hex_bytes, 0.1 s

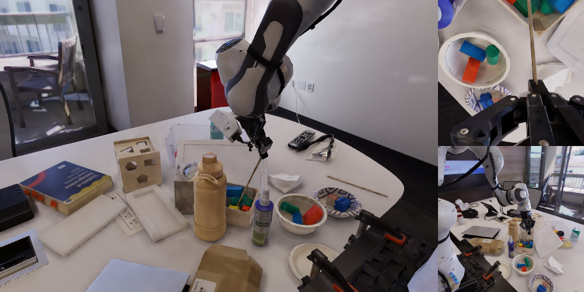R 143 437 764, 34 93 14, -38 0 93, 5. Camera 650, 1 48 88, 100 -3 0

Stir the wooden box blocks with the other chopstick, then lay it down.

73882075580D81C7A7FEF
